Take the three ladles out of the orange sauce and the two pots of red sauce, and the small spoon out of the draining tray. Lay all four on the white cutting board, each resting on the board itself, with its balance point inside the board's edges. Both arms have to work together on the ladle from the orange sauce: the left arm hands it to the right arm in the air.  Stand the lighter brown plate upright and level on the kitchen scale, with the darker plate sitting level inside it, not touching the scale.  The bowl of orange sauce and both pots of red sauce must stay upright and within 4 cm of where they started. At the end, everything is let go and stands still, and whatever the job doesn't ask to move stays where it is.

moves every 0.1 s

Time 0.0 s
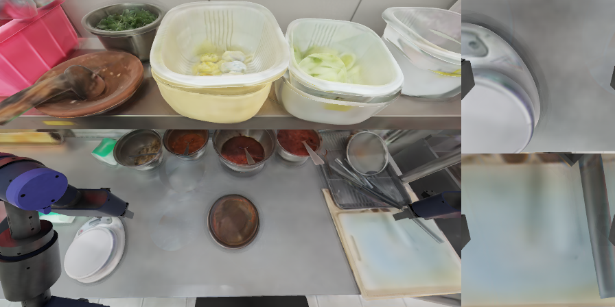C557 R648641277500600500600500501089e656624219 L410638279500600501600500498090e404624222

R497501504502500499500e499500500
R488500518506500498500e494501502 L498498502
R476501533512500497500e488501503 L498498502
R462499544518499496500e484503502 L498499501
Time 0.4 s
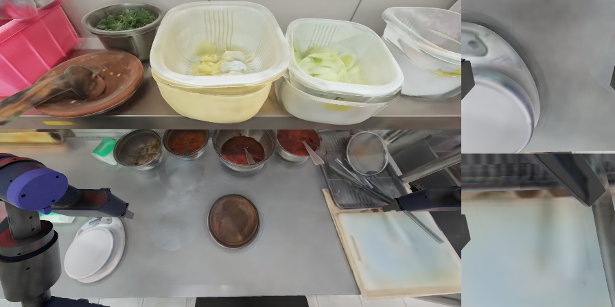C557 R641642287505599513600495501089e654625218 L411638279500600501600500498090e404624221

R449494552522498496500e482503503
R436487554524496498500e480502504
R427480550525495501500e479502503
R421473544526494504500e480502502
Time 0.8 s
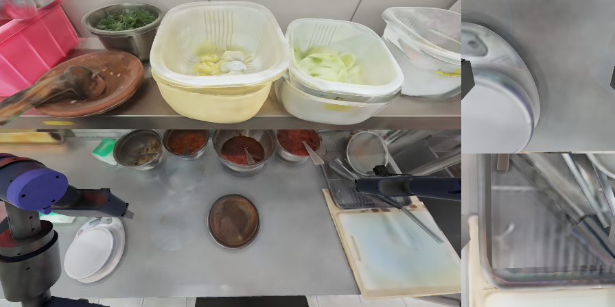C557 R614637309504588548600493504089e646626219 L411638279500600501600500498090e404624221

R419470534524493505500e483502501
R427470523520493506500e485501502
R442474513515493506500e489501501
R465484506509496504500e494500501
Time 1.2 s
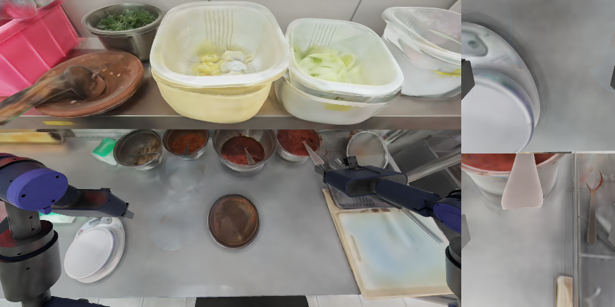C557 R586627317493572569599499512089e641627219 L411638279500600501600500498090e404624221

R487492503504499502500e497500501
R497496501
R500497501
R500497501
R499497501
R499498501
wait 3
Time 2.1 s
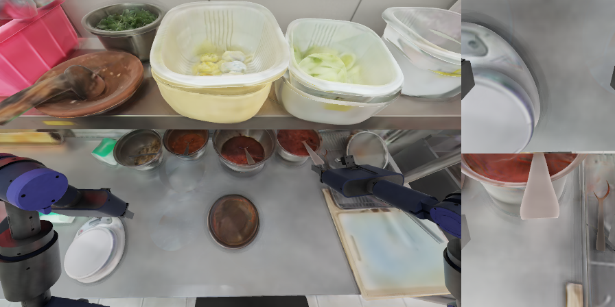C557 R584625318491570570599499513089e640627219 L410638279500600501600500498090e404624221

R500502505500500500463
R499503510500500500463
R499503511501500500481
R499504512
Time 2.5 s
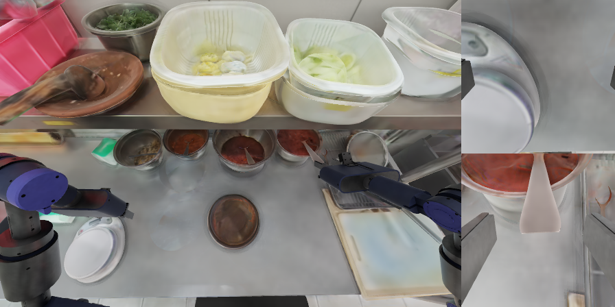C557 R584626322491570571599500512055e640626220 L410638279500600501600500498090e404624221

R499506511
R499506510499500499500
R499507508497500499500
R499508506496500500500
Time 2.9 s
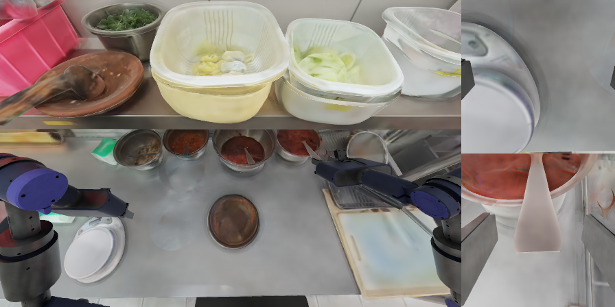C557 R583629326492572569599499512054e639625222 L410638279500600501600500498090e404624221

R499508504497500500500
R499507503497500500500
R500505501
R500503500
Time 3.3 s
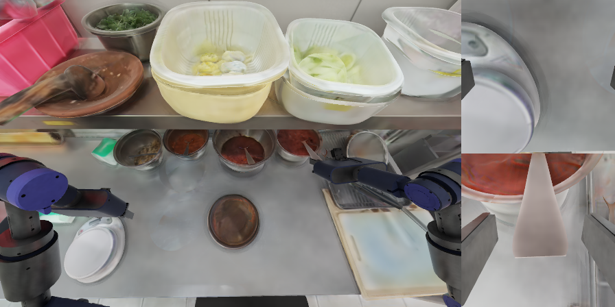C557 R583632327492574567599500512054e638625224 L410638279500600501600500498090e404624221

R500502500500500499460
R500501500500500499460
R500500500500500500464
R500500500500500500465
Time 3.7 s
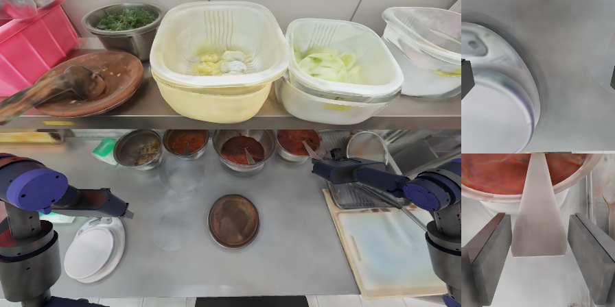C557 R583632327492574567599499512035e638625223 L410638279500600501600500498090e404624221

R500500500500500500465
hold
R500495500503500501490
R500489501505500501490
R501488501509500501490
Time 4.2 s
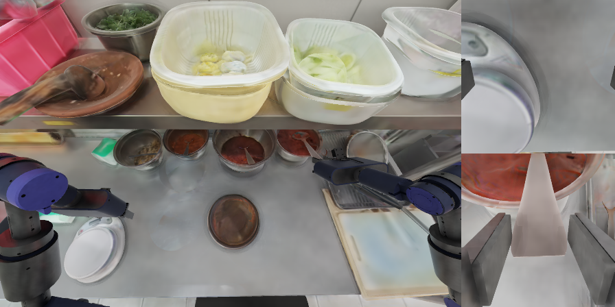C557 R583629327491570571599500513035e639626222 L410638279500600501600500498090e404624221

R500489501512500501490
R500492499512500501490
R501492500513500502490
R501492500513500501490
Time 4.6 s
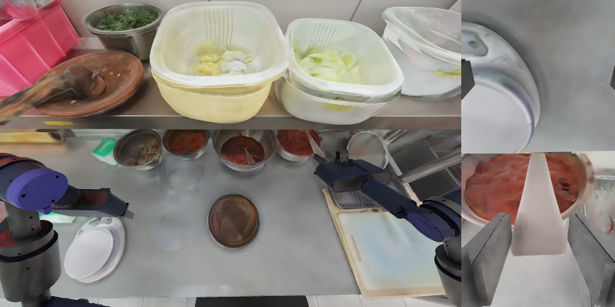C557 R582625328490557582599500512035e644629214 L410638279500600501600500498090e404624221

R501492499513500501490
R501496499507500501490
hold
hold
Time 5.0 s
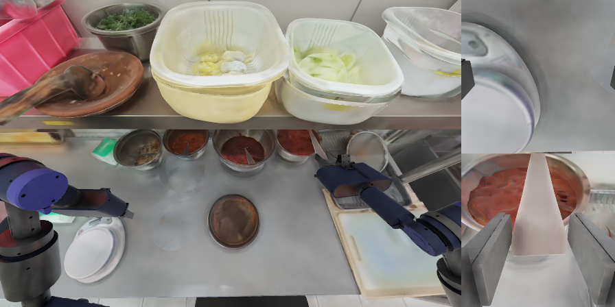C557 R582623327489547587599500513035e648630208 L410638279500600501600500498090e404624221

hold
R501501498500501499490e498500499
R503503493498504499490e491502498
R505506485496509499490e481503496
R508506476494513499490e472504493
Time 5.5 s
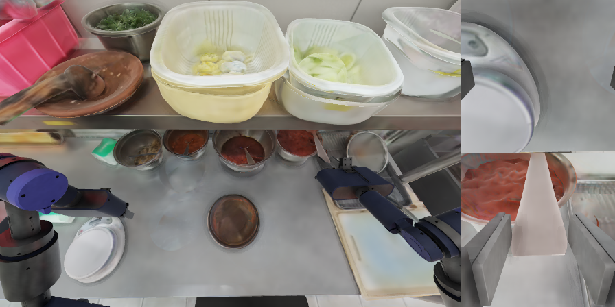C557 R586625323499551586600498502035e643631207 L410638279500600501600500498090e404624221

R511505468493517499490e466504491
R514503460493521500490e462503489
R516499453493523502490e460501487
R515497447493523504490e460499486
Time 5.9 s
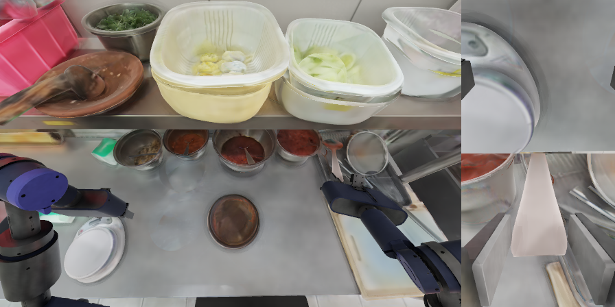C557 R592625305525559576596498471035e627632202 L410638279500600501600500498090e404624221

R514496445493523504490e462498485
R512495447495522504490e465496486
R508496451496519505490e471496488
R506496462496515504490e478496491
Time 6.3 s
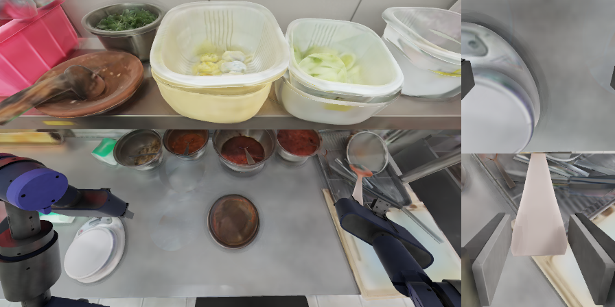C557 R598623283542567561582500443035e614631197 L410638279500600501600500498090e404624221

R503498477497509503490e486497495
R500499491499503501490e495499498
hold
hold
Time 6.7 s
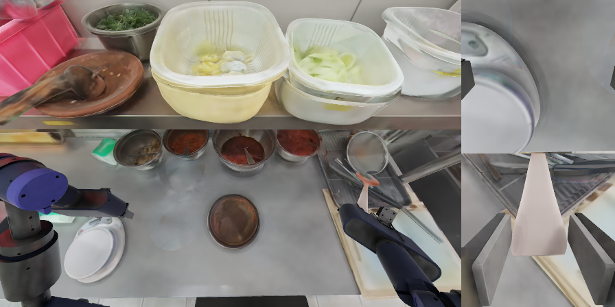C557 R598623279544568558579500439035e611630196 L410638279500600501600500498090e404624221

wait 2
R502503499500502501490e500500498
R505512494499508501490e498500495
R509523488498515501490e495500491
R513531482498520500490e494500486
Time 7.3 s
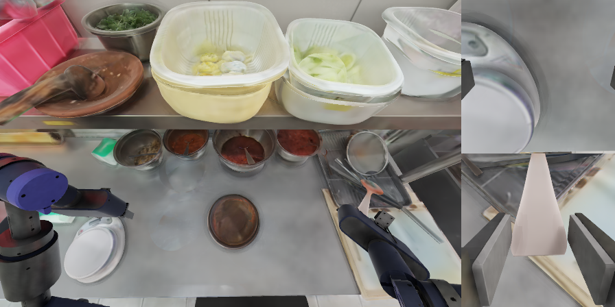C557 R601630276552570549568501427035e609630193 L410638279500600501600500498090e404624221

R516535475498524499490e492500483
R516536470499526497490e491499482
R516534466501526495490e492499481
R515531465502524494490e492499481
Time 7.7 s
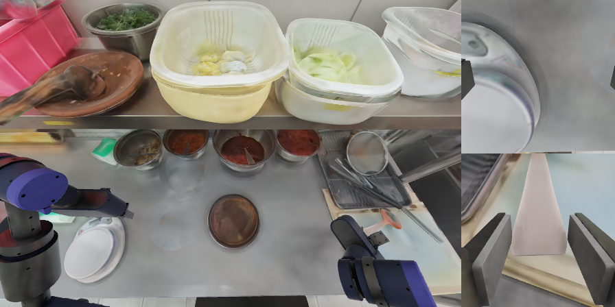C557 R608644263570566526534500406035e605630186 L410638279500600501600500498090e404624221

R512526466502521492490e492498483
R509519470503517492490e493498486
R507513477503512494490e495498488
R504508486501507496490e497499493
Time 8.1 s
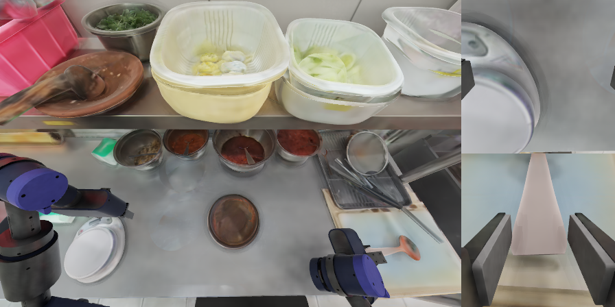C557 R612651252580559512513503401035e603629180 L410638279500600501600500498090e404624221

R501503494500503498490e498499498
hold
hold
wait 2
R501505500500504501490
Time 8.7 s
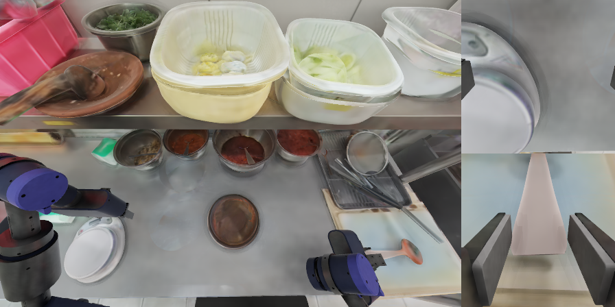C557 R612653250582557509509503400035e603629181 L410638279500600501600500498090e404624221

R500509499499509501490
R500509500499509501490e506501524
R500509500500507501490e512503525
R501507501500504500490
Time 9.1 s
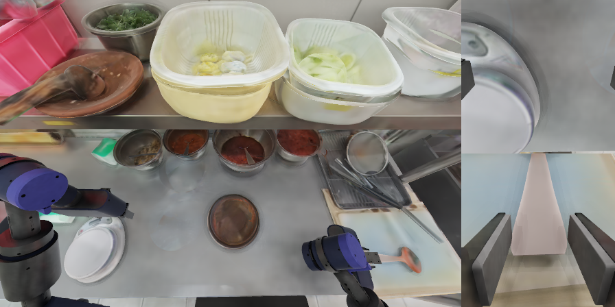C557 R613657249581558498497502400035e604629187 L410638279500600501600500498090e404624221

R501505501
R500503500500500500520
R500501500500500500520e506502506
R500500500500500500514e506502506
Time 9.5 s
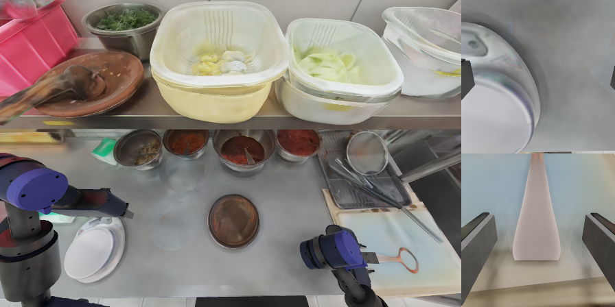C557 R612658249581559498496502400055e605629189 L410638279500600501600500498090e404624221

hold
hold
hold
R500495500500499500473
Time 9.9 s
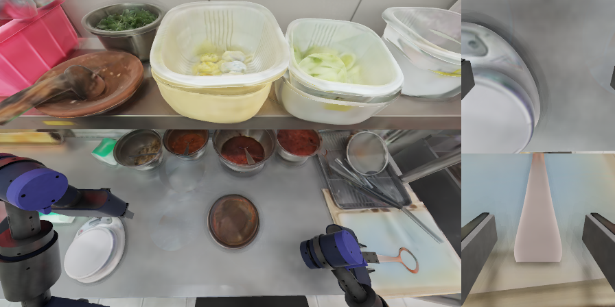C557 R612658249581558498496502400055e605630189 L410638279500600501600500498090e404624221

R500491500500498500473
R500490500499495501490
R500489501498492501500e513504504
R500489501499491501500e515505504
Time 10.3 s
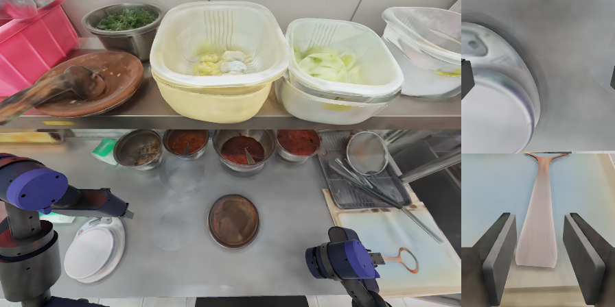C557 R612653250580559504505500400029e608631189 L410638279500600501600500498090e404624221

R501490501499490502500
R500490500498490502500
R500490500498490501500
R500494500500494501500
